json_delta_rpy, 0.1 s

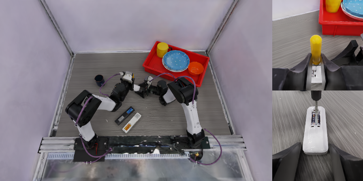R 380 14 17, 36 93 -10, 93 -37 -2, 58. L 395 54 128, 92 -39 -7, -39 -92 -1, 15. Camera -166 16 953, 49 1 -87, -1 -100 -2

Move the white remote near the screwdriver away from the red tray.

{"right": {"grip": 0.64}, "left": {"position": {"x": -0.3, "y": -0.3, "z": 0.6}, "grip": 0.00}}
